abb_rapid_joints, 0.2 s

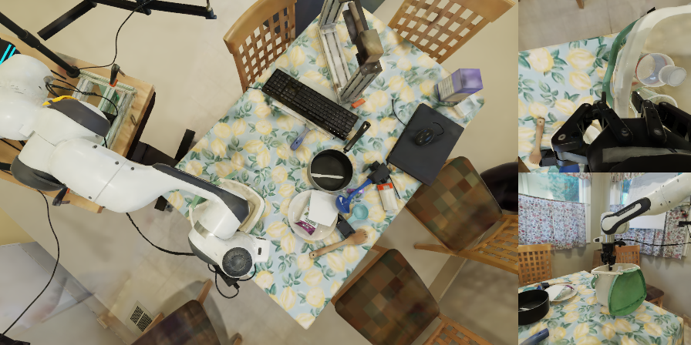R joints -13 55 -1 -62 2 114 -70, 734 -179 181, -6 3 -100, -85 53 7, 47. Camera 760 -58 1086, -5 14 -99, 94 33 0
MoveAbsJ [-13.2,55.4,-1.2,-61.8,1.7,114.2,-70.1], vmax, fine, tool0;
g_MoveTo 46.6;

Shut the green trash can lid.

MoveAbsJ [-17.4,48.8,1.5,-64.3,7.2,110.1,-72.9], vmax, fine, tool0;
g_MoveTo 46.7;
